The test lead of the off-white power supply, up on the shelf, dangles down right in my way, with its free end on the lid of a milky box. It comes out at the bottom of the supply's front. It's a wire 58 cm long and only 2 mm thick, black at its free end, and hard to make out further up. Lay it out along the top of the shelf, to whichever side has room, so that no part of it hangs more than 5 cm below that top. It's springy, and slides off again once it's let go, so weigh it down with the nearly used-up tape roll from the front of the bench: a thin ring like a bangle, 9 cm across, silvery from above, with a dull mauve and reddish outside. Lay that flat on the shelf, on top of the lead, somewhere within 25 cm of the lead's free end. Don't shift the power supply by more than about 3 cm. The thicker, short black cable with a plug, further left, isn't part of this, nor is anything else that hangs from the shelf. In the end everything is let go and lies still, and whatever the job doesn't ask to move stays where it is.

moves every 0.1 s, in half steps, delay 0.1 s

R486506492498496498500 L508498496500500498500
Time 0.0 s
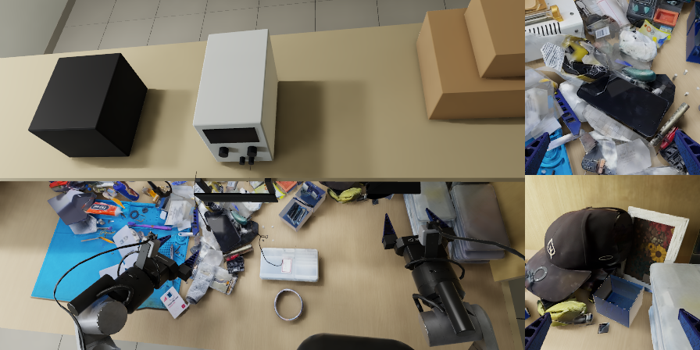C564 R559718316491526596600503509103e574710185 L404721301538558572589499454103e395691191

R472510482494490496500 L516498494502502496500
R454518470490484494489 L524498492502504496500
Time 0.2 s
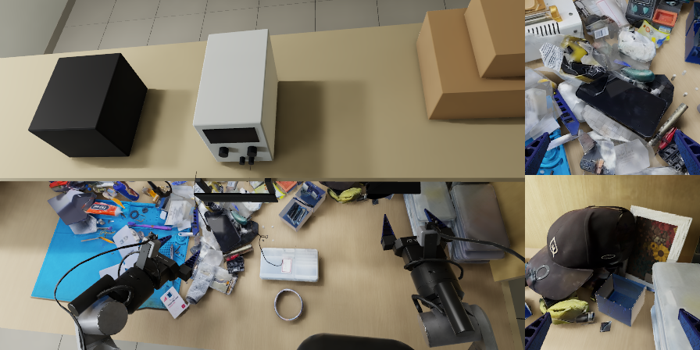C564 R557719315489528595599503511103e575709184 L405721301539558572589498454103e395691190

R444520466490480492489 L526496490502504494500
R452518470492482494494 L524496492502502494500
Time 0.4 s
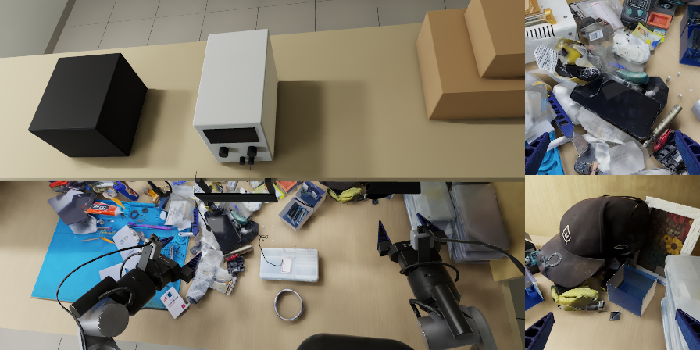C564 R552721312484531594599500517096e577708183 L407720300541557572588497452103e396692190

R452518470490482492490 L524498490502502496500
R444522464488480492490 L528498488502504494500
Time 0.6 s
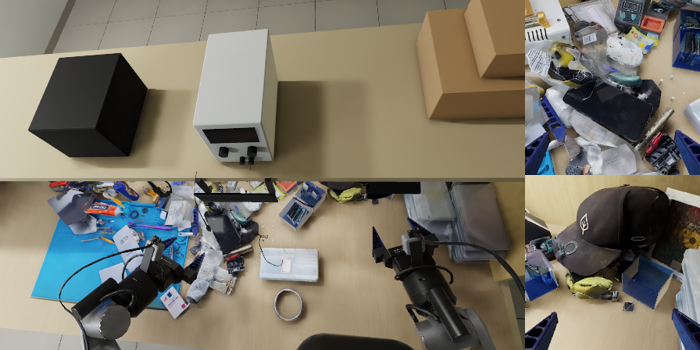C564 R546723308478537590597498525089e579707183 L410720299542555572587496452103e397693188

R438518464490480492494 L532498488502504492500
R440520464490478492490 L534496488502504492500
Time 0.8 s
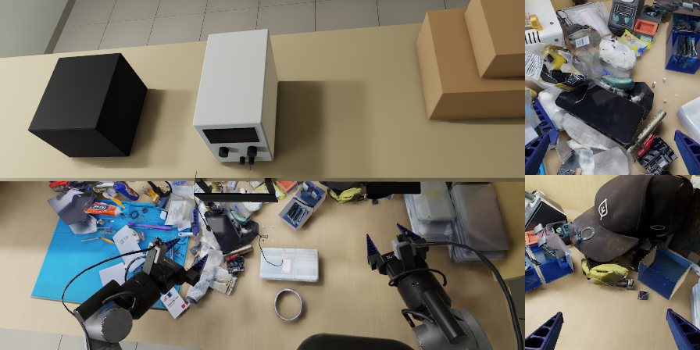C564 R542725305473540588595497530084e581707183 L413720298544554572587494451103e398693187

R438518464488478492491e520496516 L538494486502504492500
R442518466490478490495 L536496486502504494500
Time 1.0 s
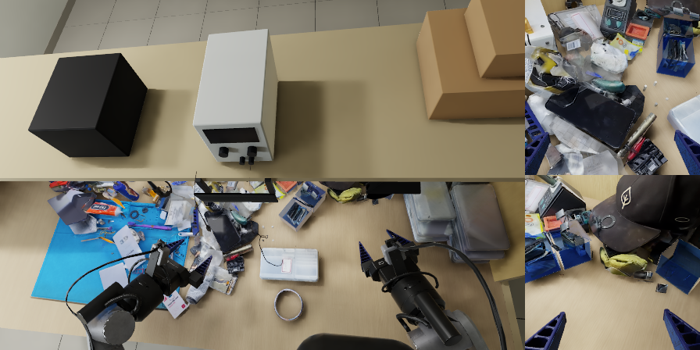C564 R534728300467546582592495540075e583706184 L417719296547552572586492449103e400694186

R440516466490478492491 L538496486502504492500
R440522462488478492491 L538494486502506492500
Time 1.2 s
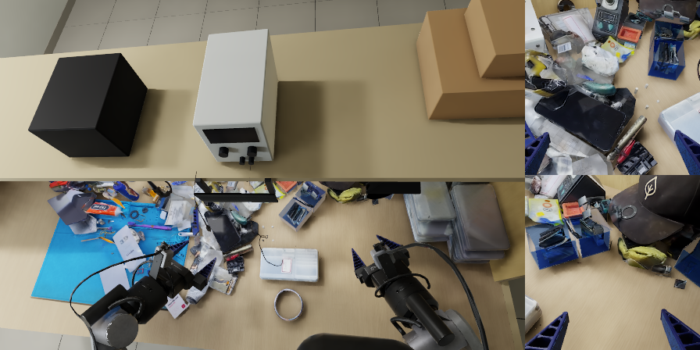C564 R529730297463549579589494545073e584706186 L420719295549550571585491448103e401694185

R442518466490478492495 L536496486502506492500
R442518466490478492490 L538496486504504492500
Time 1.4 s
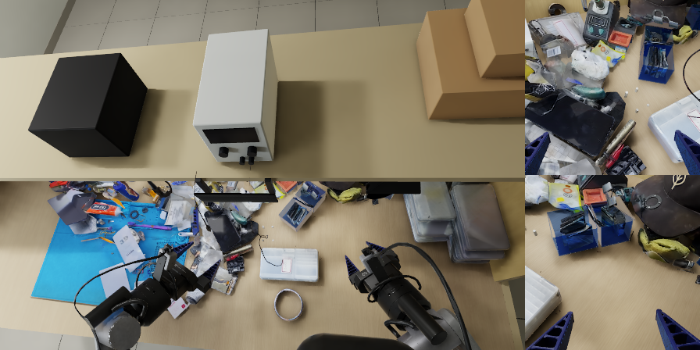C564 R522733293458555572584494554067e584707189 L424718294552548571584489446103e403695183

R440518464490478492491 L540496486504504492500
R442518464490478492495 L538496488502506492500
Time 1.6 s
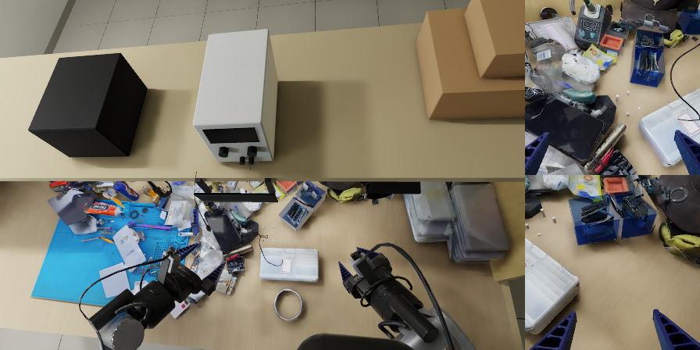C564 R516735289454559567579493560059e584708192 L428718292554545571582487445103e405696182

R442518466488478492490 L538496492502506494489
R440520464488478492490 L540498492504506494489
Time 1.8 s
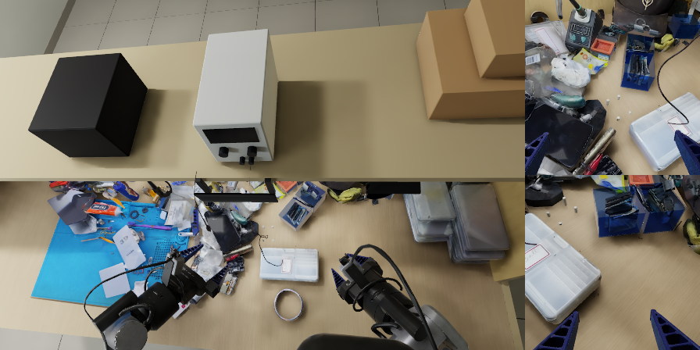C564 R512736286452562562575493565056e583708195 L431717292556544570581486444101e406697182

R440518466490480492495 L538498494504506494494
R440520464490480492490 L536498496504506494487
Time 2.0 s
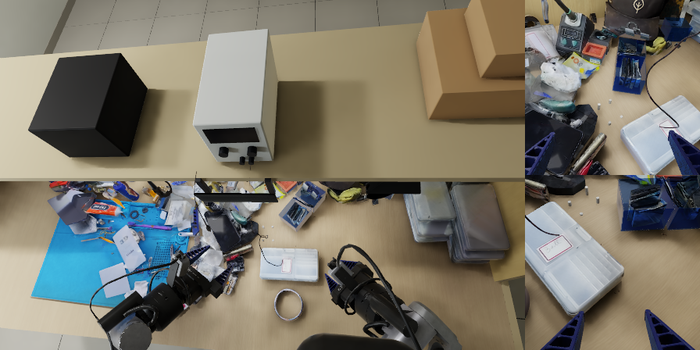C564 R504739281449567554569494572049e580710200 L435717291559541569580485441093e408698181

R440520464490478492491 L536496498504506496487
R442520464488478492495 L536496500504506496493
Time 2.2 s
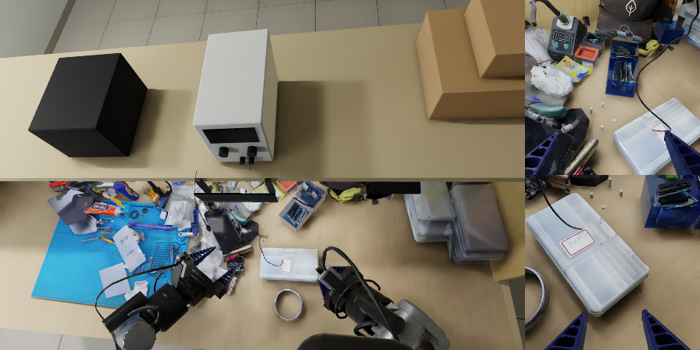C564 R498741278447571547563495578041e577711204 L439717290561540568578484439081e410699181

R466510480494488496500 L522498500502504496500
R470508484496490496492 L516500500502504498490
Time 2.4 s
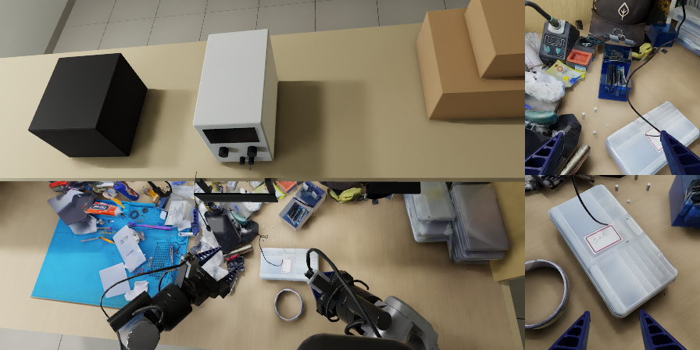C564 R494742275446573542559497581041e575712207 L441717290563538568577484438080e410699181

R466512478494488494492 L518498500502504498490
R464510480494486496495 L520498500502504498495
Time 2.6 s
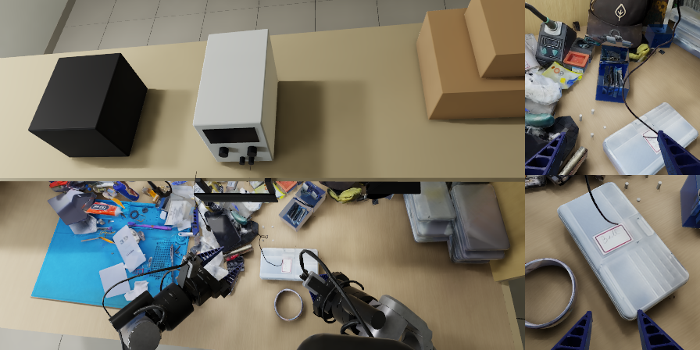C564 R491744273446575539555497583034e573713209 L443717290564538567576484437071e411700181

R474510484494490496500 L516498502
R480508488496492496500 L512500502502502498500
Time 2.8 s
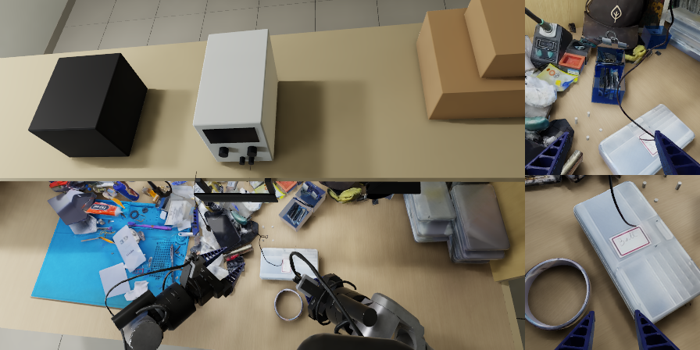C564 R489745272446576535553498585033e571713211 L444717290564537567575484436071e411700181

R486504492e506496524 L508498500
R488504492498496500500e510494524 L508498500502502498494
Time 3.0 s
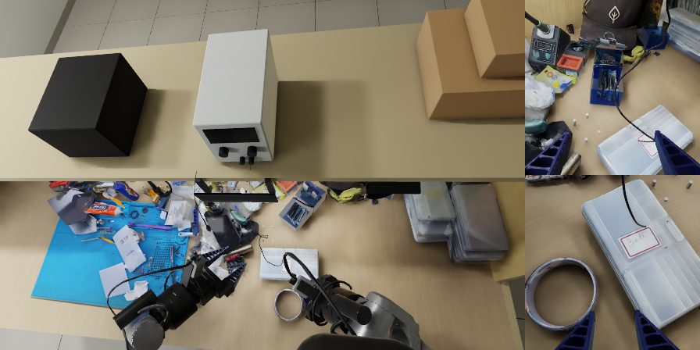C564 R487745270445577533551499586033e570713213 L445717290565537567575484436071e411700182

R490506492 L510498500502502498494
R490504494498496498500 L510500500
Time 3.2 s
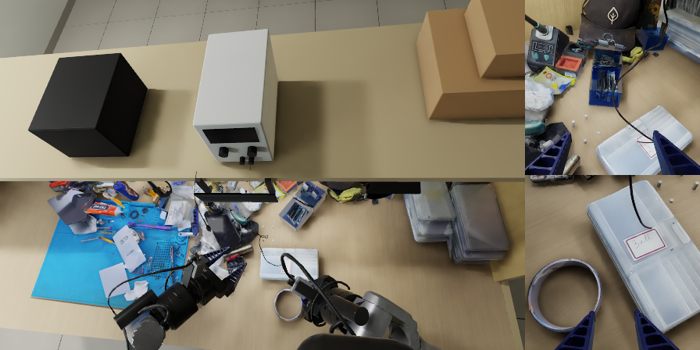C564 R486746269445577532549499587033e571712215 L446717290566536566574484435066e412700182

R490504494 L508498502
R490502496498496498500 L506498502
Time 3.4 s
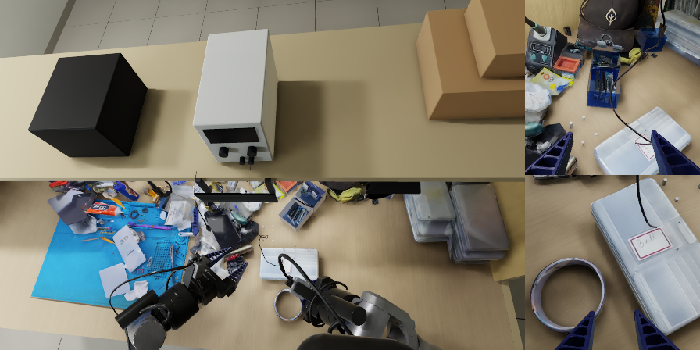C564 R485746269445578531549499587033e571712216 L446717290566536566574484435065e412701182

R490502494e504494522 L508498502
R490502496e506494522 L508500500502502498500
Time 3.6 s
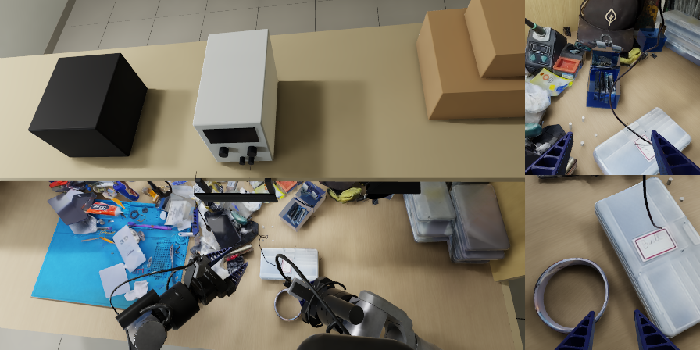C564 R483746269445578530548500588033e571712217 L447717290566536566574484435065e412701182

R494504496500496498500 L506498500
hold
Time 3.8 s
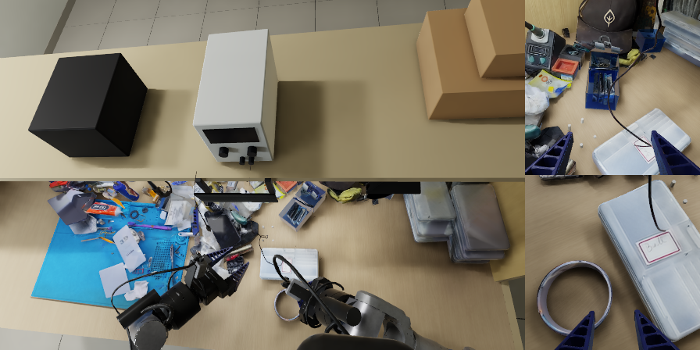C564 R483747268445579529547500588033e571712219 L447717290566535566574484434065e412701182

hold
hold
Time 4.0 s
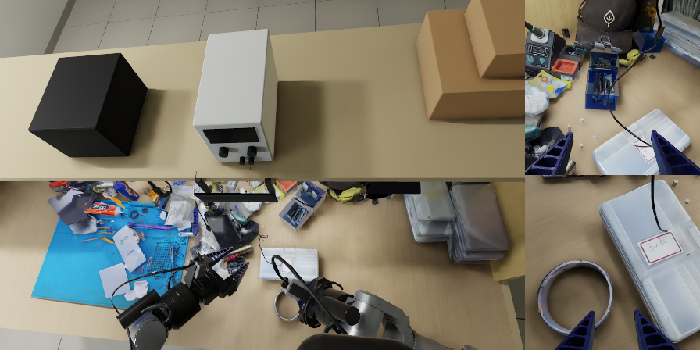C564 R483747268445579529547500589033e571711219 L447717291566535566574485434065e412701182

hold
R494516502500500500493 L516504512502502498494
R486530504500500500493 L530506524506504498494
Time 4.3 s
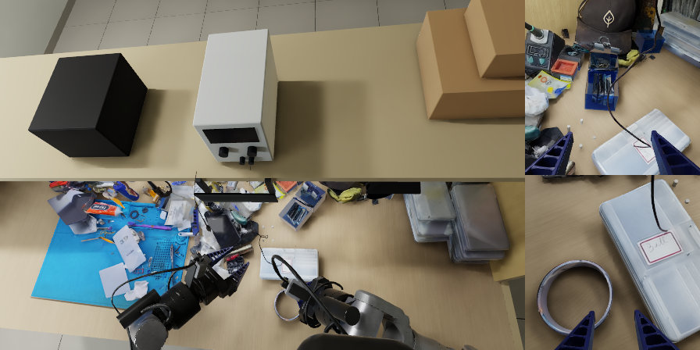C564 R483747268445579529546500589032e571712219 L448717291567534566573484434064e413701182

R480546502498500500493 L542510536510504498488
R480552502 L546512540510504498490
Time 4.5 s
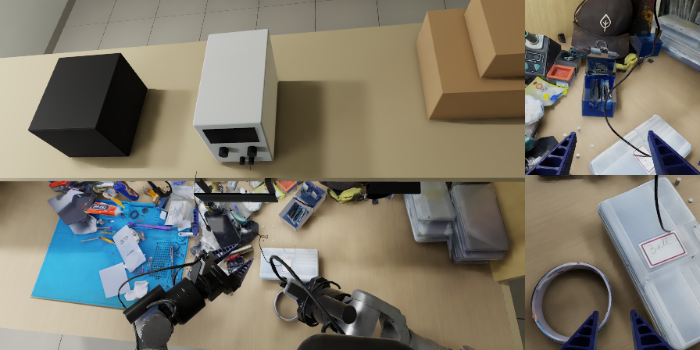C564 R481751269445579529546499589026e570712219 L452718294568532566572486432058e414703185

R488540502e502498504 L534508528506504498495
R492528500e506496508 L526506524506502500488e498506516
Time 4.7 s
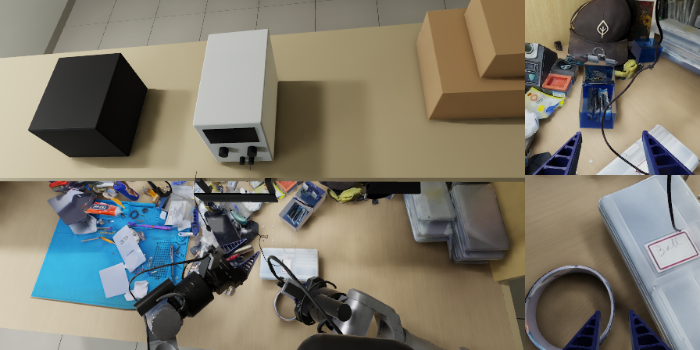C564 R479757269445579528546500589024e569712219 L457719298570529566571487431051e415706188

R496524502 L524508526508500500489e496504514
R498524502 L524508520506502500494
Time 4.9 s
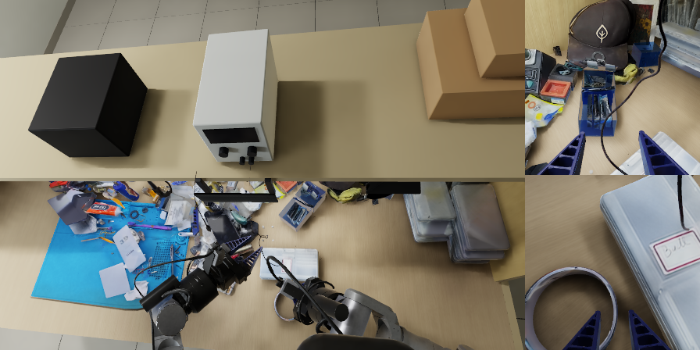C564 R478759269445579528546500589024e570712219 L460720301570527567571489430040e416706190

R500520502 L518508516504502500500
R500512500 L510504512
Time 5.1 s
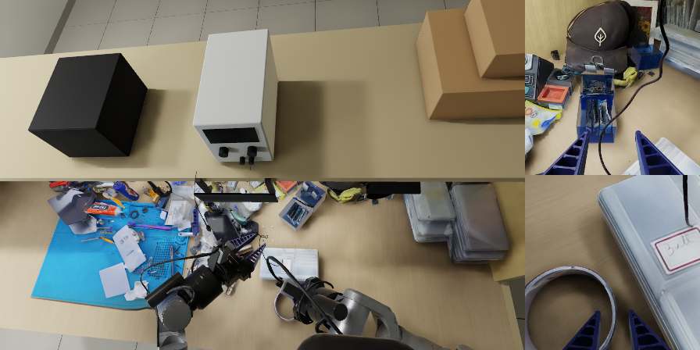C564 R478761270445579529546500589024e570712219 L462720302570526566570490429040e416707191

R498510498 L508504510502500500492
R498512500e508496510 L508504510504500500492e488496504
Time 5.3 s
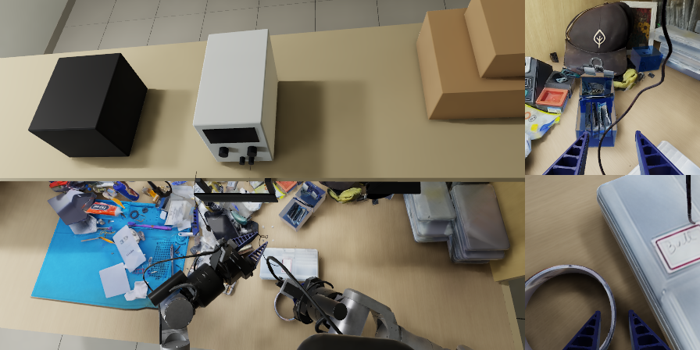C564 R478762270446579529546500589024e570712219 L462721303570525566570491429036e416707192

R498512498e510494512 L508504510504500500495e486494504
R500510502 L508506506
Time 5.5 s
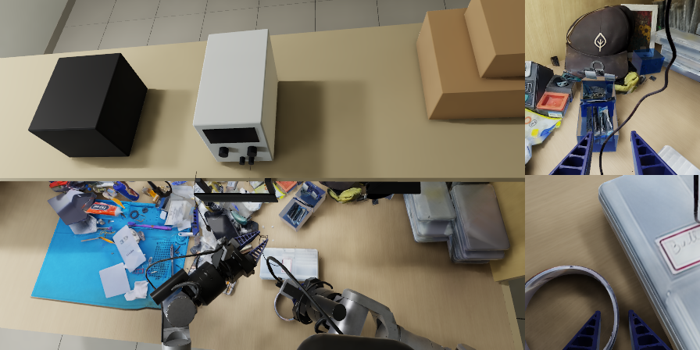C564 R477763270445579528546500589024e570712220 L463721304570524567570491429032e415707193

R498508500 L506504506
R500508502 L506502506502500502500
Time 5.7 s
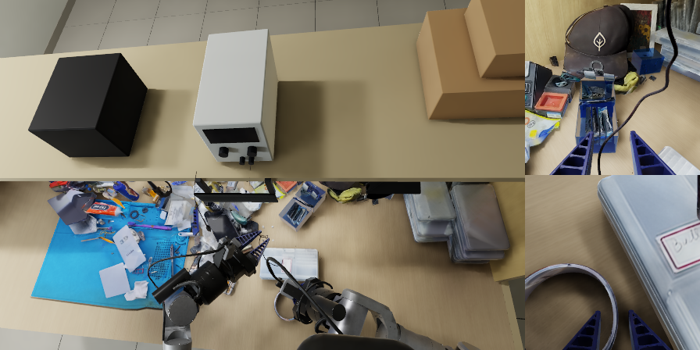C564 R477764270445579528546500589024e570711221 L464721305571524567570492429032e415707193

R498506502 L506502506
R498506500 L506502506502500500500
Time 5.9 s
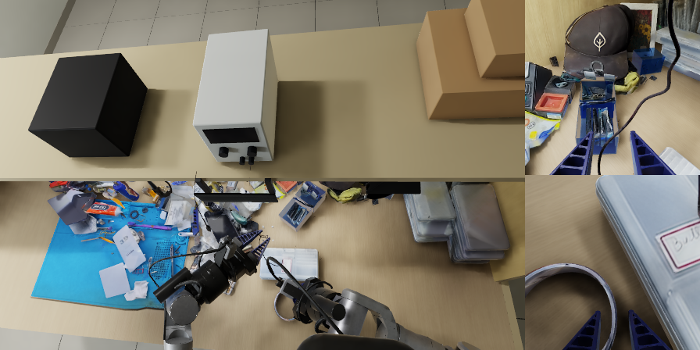C564 R478765270446579528547500589024e570711221 L465722305570524567570493429032e415708194

R498502498502500502475 L502500504502500500468e490496502
R498500500502500502475e506496506 L500500502502500500468e488494500
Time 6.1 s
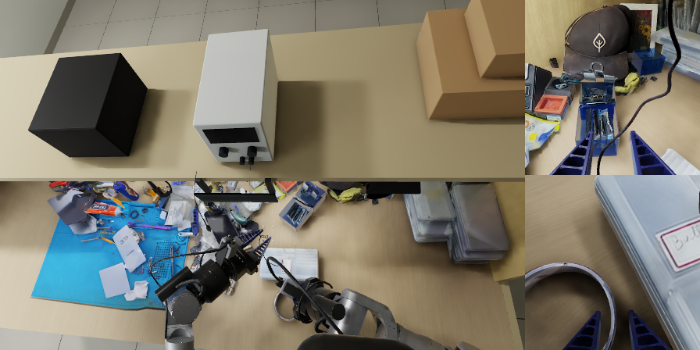C564 R477765270445579529547500589017e570711221 L465721306570523567570493429024e415708194

R500502498500500500489e506496508 L498502500500500500483
R502502498500500498495
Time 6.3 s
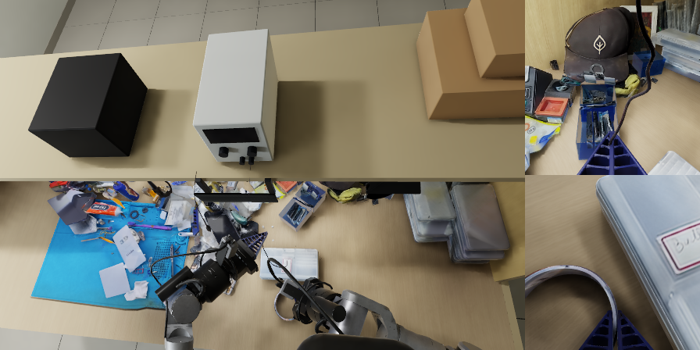C564 R477765270445578529546500589005e571711221 L465721306571523567570493429001e414707194

R502502498498500500495
R502502500498500500495
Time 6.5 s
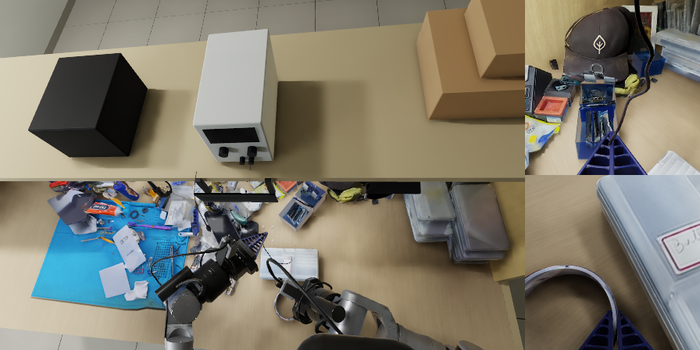C564 R477765270445578529546500589005e571711221 L465721306571523567570493429001e414707194

hold
hold
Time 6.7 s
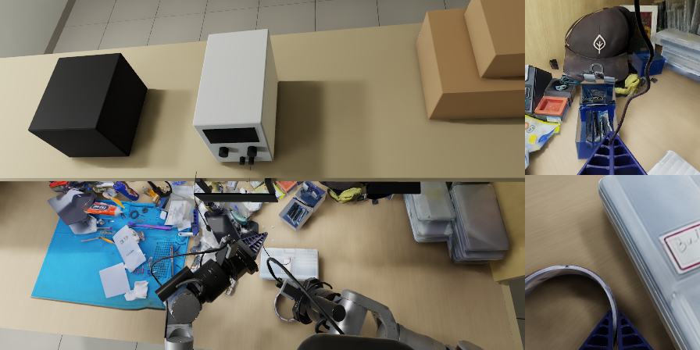C564 R477765270445578528546501589005e571711221 L465721306571523567570493429001e414707194

hold
hold
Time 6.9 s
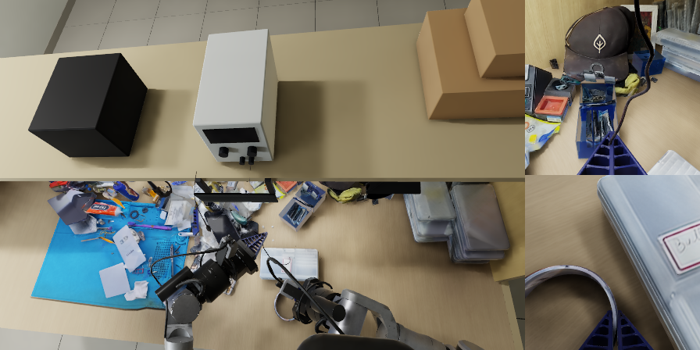C564 R477765270445578529546500589005e571711221 L465722306571523567570493429001e414707194

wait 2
R510484498
R520468498
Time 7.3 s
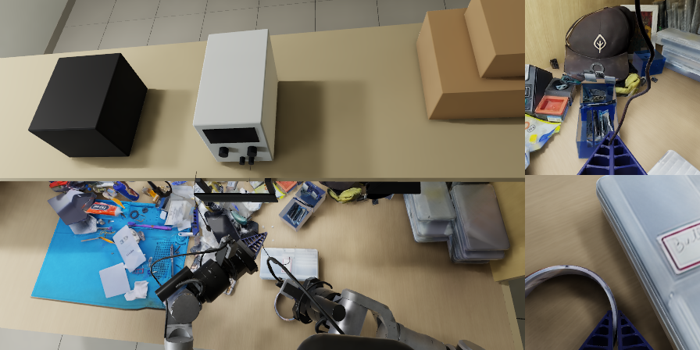C564 R478765270446579528546500589005e572711222 L465722306570523567570493429001e414707194

R524444502
R528432502
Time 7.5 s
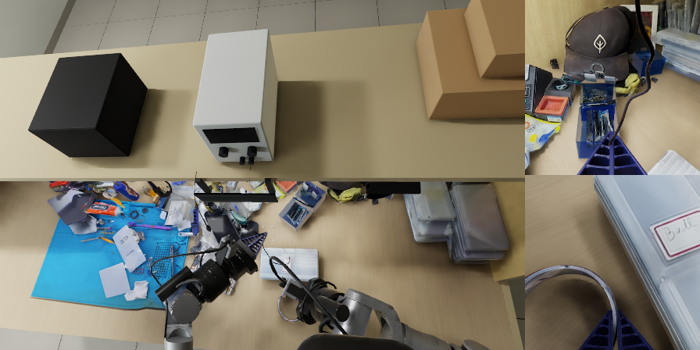C564 R482760269446580528546501589005e575710222 L465722306570523567570493429001e414707194

R520444502
R528450506
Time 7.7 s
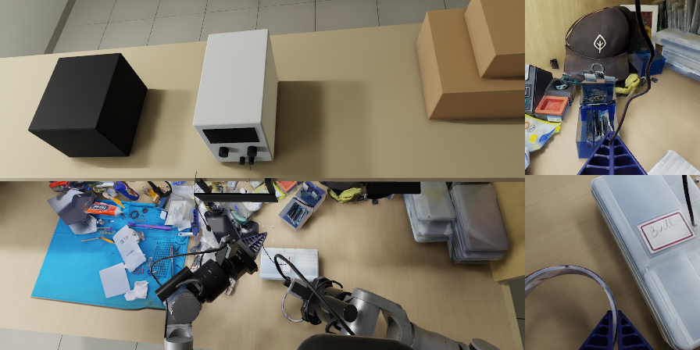C564 R484756269446579528547501589005e577709223 L465722306570523567570493429001e414707194

R542448510502502502495
R542450514
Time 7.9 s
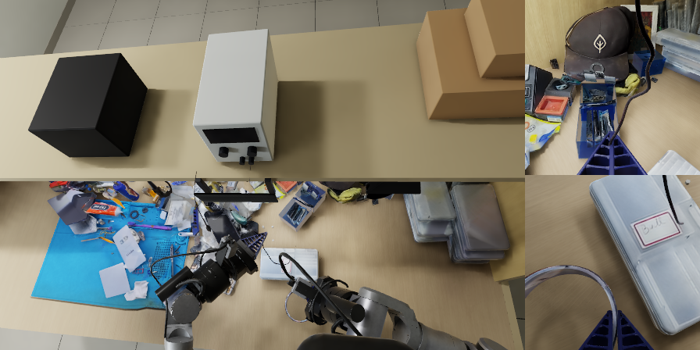C564 R490750270446579528547500588005e581707223 L465722306570523567570493429001e414707194

R544460516502502502495 L516496494502504502500e490494498
R554466520502504502495 L530490488506508504500e490494498
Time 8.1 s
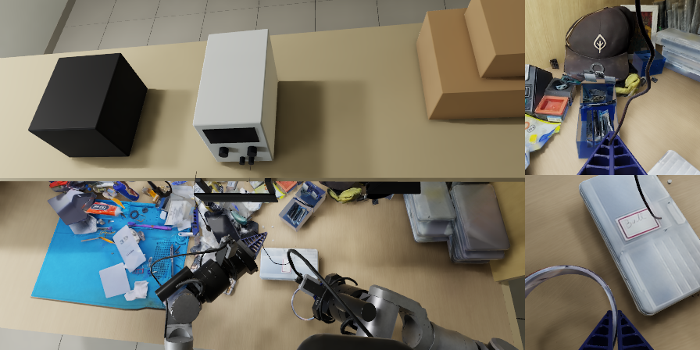C564 R494747271446579529548501588005e585705223 L466721306571523567570494428001e413707194

R552472522 L534488486506508504500
R550474518502504502495 L546484482506510504500
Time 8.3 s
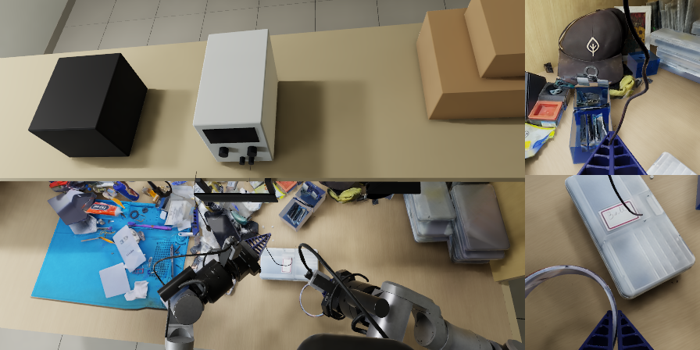C564 R500744273447579530549500587005e590702223 L469720304572523565567496426001e413706194

R556474520 L560478476508514506500
R554474520502504502495 L562476476510514506500
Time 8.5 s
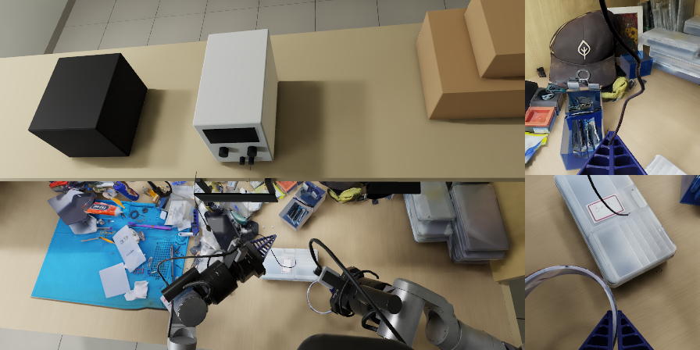C564 R505743274447579530550500587005e593700222 L473719303574523563565499424001e413706194

R552476522 L564474478510514504500
R552476518502504502495 L566472476510514504500e488498514
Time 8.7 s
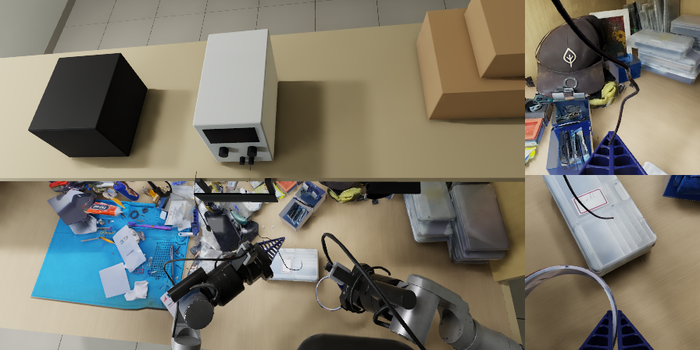C564 R512740277447579531551501586005e599696220 L481716300577522559560503420001e413707195

R556474520 L568468476510514504500e484498518
R530482512 L542480484506510504500
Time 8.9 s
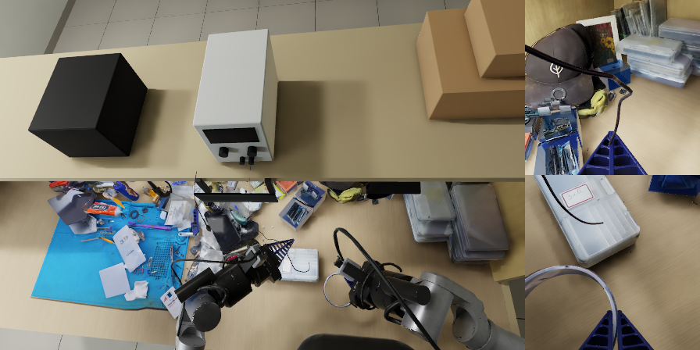C564 R517739278448579532553500585005e602694219 L486714298579522557558506418001e412707196

R530482514502504500495e514488488 L540474488502508502500
R542476512500506500495 L550466486500508502500
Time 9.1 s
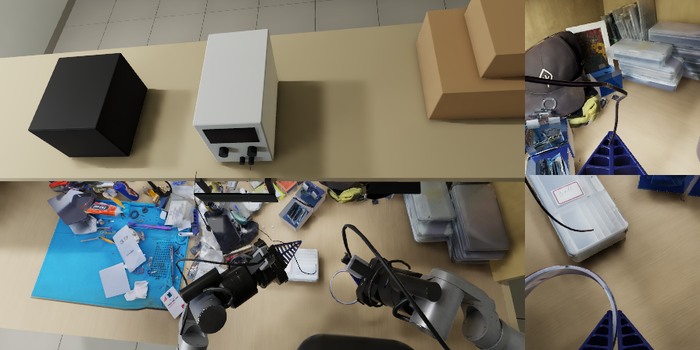C564 R521737280448579533553500585005e605691218 L490712297580522555555507417001e412707198

R556472516502506500495 L564454484504510502500
R532480510 L540470490504508502500
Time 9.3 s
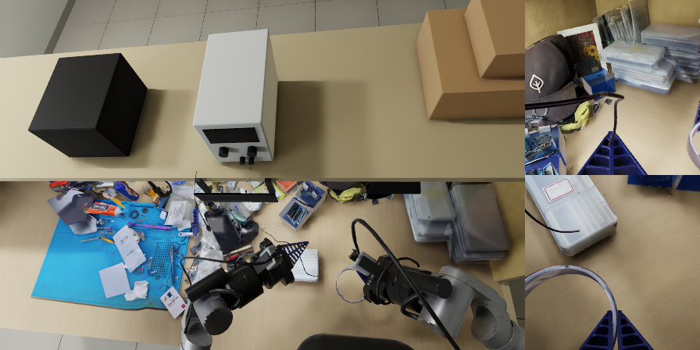C564 R528734281449579534556500583005e607688216 L497708295582524552552508415001e414708201

R530480510502504500495 L536464492498506498500e508508534
R542472510502504502495 L544456494492504498500
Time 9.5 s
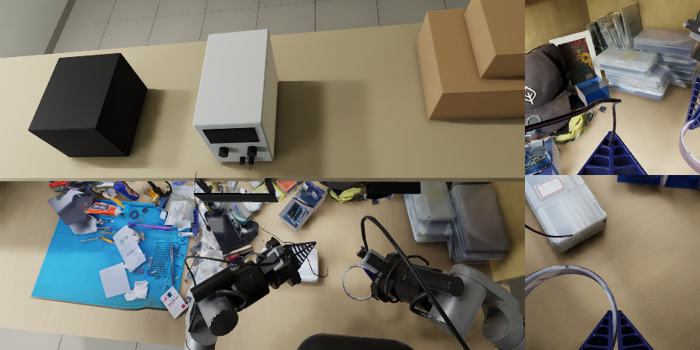C564 R531733282450579534557500582005e610685215 L500706294583524551551506414001e415710205

R554466516502506502495 L554442492496506498500
R532480510 L534462494
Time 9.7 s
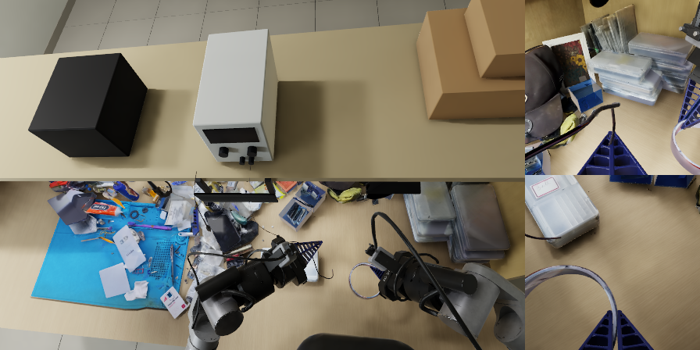C564 R535730283450579535558500582005e612683213 L504702294584525549550504413001e416711208

R530478510502504500495 L528460498494502498500
R540470508502504500495 L536448502486500498500
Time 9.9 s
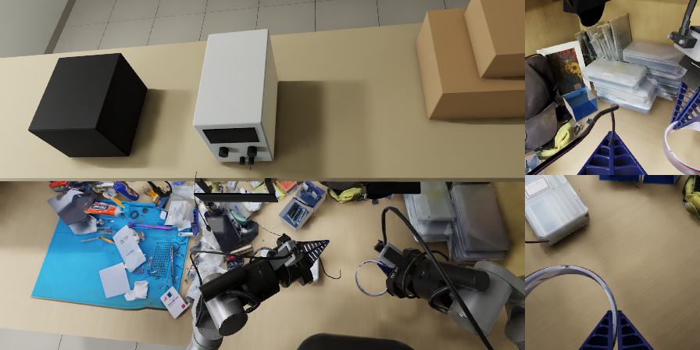C564 R539728284450579536559501580005e614679212 L508698293584526547549500413001e420712215

R554464514502508500495 L546430502490502496500
R530478508 L528456500496502498500
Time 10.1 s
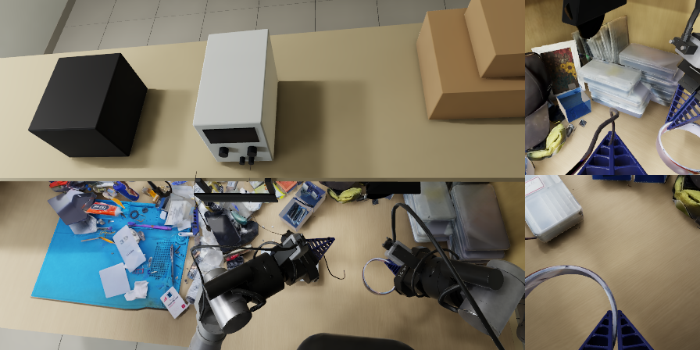C564 R545724285452579537562500579005e616676210 L512691293585528546549495413001e423712222

R542468510502506500495 L532444502488500496500e516482586
R562450508502510500495 L548420506476498494500e536464630
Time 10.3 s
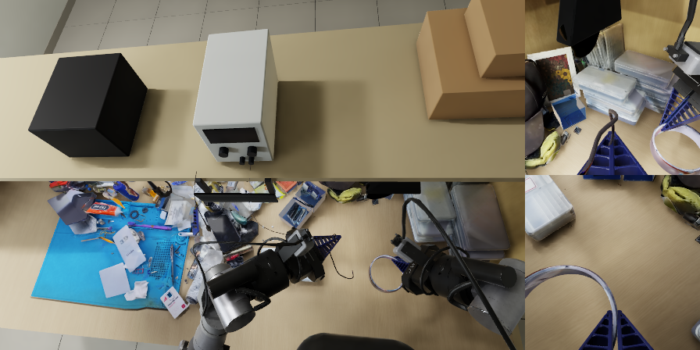C564 R548722285452579538563501578005e618673208 L515687293585529545549488414001e426711232

R578438514502514500495 L554396508478496494500
R572438510502514500495 L550396510474492494500
